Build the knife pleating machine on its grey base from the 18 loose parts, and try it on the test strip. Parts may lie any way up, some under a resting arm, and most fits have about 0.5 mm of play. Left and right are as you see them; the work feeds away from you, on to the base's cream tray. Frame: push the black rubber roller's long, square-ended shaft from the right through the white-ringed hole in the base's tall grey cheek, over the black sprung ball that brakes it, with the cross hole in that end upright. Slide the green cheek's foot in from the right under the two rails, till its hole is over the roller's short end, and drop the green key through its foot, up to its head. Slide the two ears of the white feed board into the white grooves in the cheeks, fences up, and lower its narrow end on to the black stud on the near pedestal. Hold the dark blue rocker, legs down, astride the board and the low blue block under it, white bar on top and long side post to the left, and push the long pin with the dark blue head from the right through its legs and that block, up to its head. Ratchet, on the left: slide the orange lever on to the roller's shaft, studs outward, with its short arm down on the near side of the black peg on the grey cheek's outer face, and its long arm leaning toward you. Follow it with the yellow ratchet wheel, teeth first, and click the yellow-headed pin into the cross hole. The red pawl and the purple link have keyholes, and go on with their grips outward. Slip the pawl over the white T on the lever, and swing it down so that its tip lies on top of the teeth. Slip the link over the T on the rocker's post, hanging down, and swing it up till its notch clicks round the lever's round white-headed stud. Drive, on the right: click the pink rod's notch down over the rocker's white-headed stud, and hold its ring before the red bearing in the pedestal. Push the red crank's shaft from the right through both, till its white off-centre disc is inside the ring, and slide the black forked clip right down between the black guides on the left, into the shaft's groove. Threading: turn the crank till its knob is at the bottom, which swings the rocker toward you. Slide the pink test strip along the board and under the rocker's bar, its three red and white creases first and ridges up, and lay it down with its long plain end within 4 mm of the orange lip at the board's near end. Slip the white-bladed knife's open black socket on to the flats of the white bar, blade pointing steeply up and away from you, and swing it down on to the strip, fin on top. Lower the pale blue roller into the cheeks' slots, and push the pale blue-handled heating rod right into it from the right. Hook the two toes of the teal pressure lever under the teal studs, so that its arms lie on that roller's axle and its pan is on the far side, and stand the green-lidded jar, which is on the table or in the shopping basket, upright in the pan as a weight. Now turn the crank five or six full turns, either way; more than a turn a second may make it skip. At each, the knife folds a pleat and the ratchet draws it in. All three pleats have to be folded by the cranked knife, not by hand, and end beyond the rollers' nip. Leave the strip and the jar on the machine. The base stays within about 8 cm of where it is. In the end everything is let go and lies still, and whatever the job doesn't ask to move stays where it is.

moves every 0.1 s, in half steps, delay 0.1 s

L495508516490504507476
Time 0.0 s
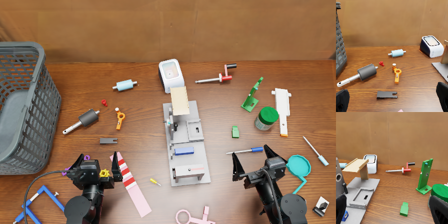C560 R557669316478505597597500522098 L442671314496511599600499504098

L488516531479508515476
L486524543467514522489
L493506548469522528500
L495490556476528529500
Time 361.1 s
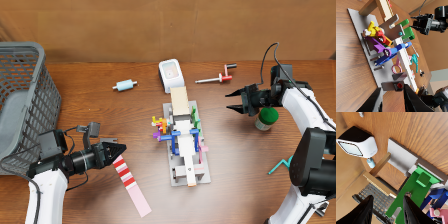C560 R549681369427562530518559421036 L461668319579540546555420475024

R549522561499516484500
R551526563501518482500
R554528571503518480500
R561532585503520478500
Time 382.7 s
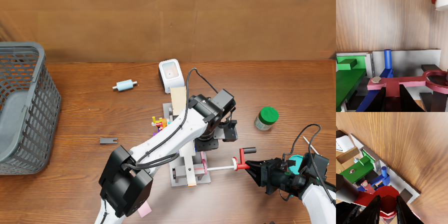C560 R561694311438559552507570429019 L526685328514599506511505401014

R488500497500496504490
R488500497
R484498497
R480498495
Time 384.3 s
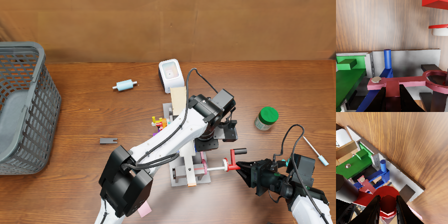C560 R552694310437559551507570429019 L526685328514599506511504401014

R486500495
R486500495
R482500495
R486498497
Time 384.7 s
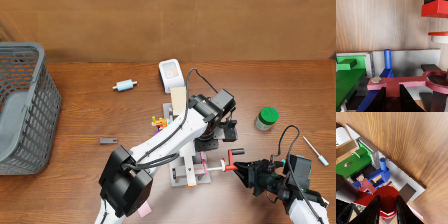C560 R550694310437558552507570429019 L526685328514599506511504401014

R492500496
R496500496
R496500498
R496498498
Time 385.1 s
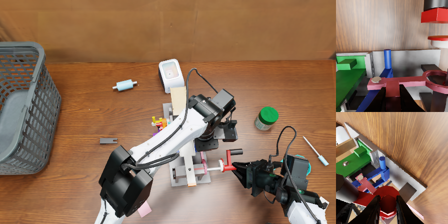C560 R549694310437559551507570429019 L526685328514599506511504401014

R496498498
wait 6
R492498496500496502490
R486498497
R486498497
R484500495
R482500495
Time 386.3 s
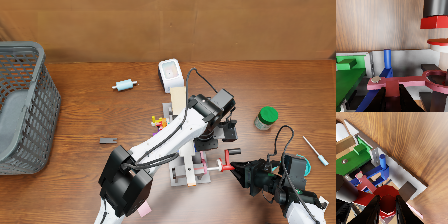C560 R548694310437558551508570429019 L526685328514599506511504401014

R486500495
R486502495
R482502495
R480500495
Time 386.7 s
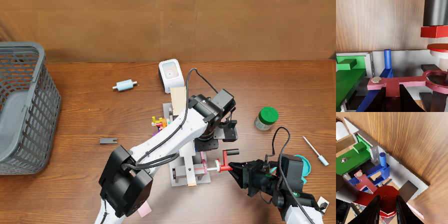C560 R546694310437558551508571430019 L526685328514599506511504401014

R480500495
R480500495
R480500495
R480500495
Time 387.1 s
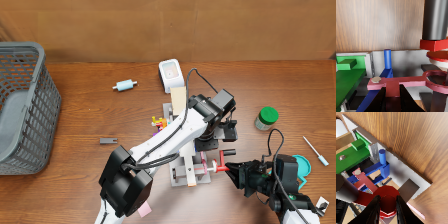C560 R543694309437558551508570430019 L526685328514599506511504401014

R480500495
R480500495
R480500495
R480500495
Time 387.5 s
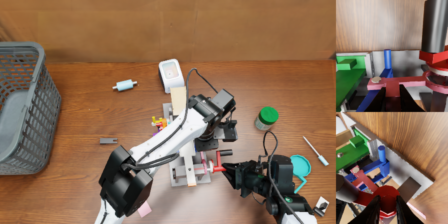C560 R540694309437558551508570429019 L526685328514599506511504401014

R480500495
R480500495
R480500495
R482500495
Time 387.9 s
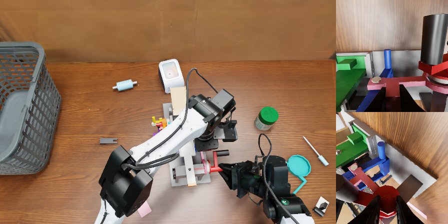C560 R537694309437558551508570429019 L526685328514599506511504401014

R482500495
R486500497
R488498497
R492498496
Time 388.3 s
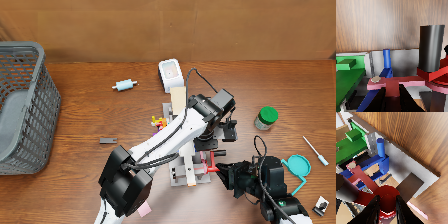C560 R536694309437559551508570429019 L526685328514599506510504401014

R494498496
R496498496
R496498496
R496498496
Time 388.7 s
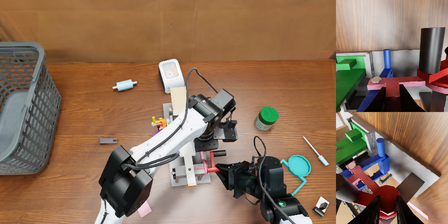C560 R535694309437559551508570429019 L526685328514599506511504401014

R496498496
R496498496
R496498498
R496498498 L500500500500500500514
R496498498 L500500500500500500514
R496498498 L500500500500500500511
R496498498
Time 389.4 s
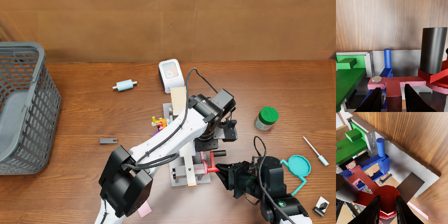C560 R535694309437559551508570429019 L526685328513599506512504401026

R496498498
R496500498
R496498498
R496500498
R496500498
R496500498
R496500498
R496500498
R496500498
R496500498
R500498502 L496476498
R504496508502502500490 L494452496
R504496508 L484426499505502486500
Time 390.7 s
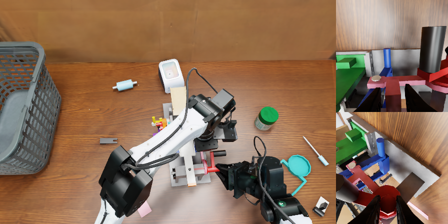C560 R535694309437559551508570429019 L524683327511599504511503401027

R504496506 L476414505508502472500
R504496506 L474430501507502474500
R504498506 L466450508497486480500
R504496506 L465478514489472487500
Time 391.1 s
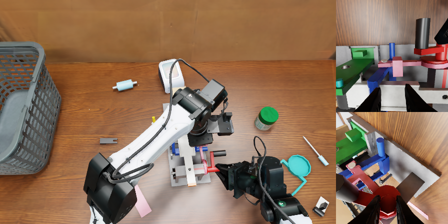C560 R535694309437559551508570429019 L521671329523597511513508401027

R504496506 L455494520483458491500
R504498506 L449490523483450491500
R504496506 L449486521483446489500
R504496506 L449480521483444487500
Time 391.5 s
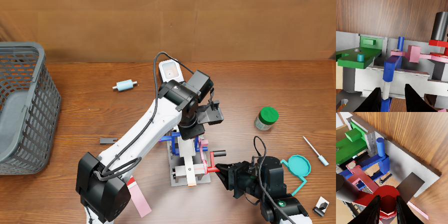C560 R535694309437558551508570429019 L513671335523597511534503406027

R502496506 L447478519483444487500
R502496504 L449478517483444487500
R502498504 L451476517485444485500
R502498504 L451472517487444485500
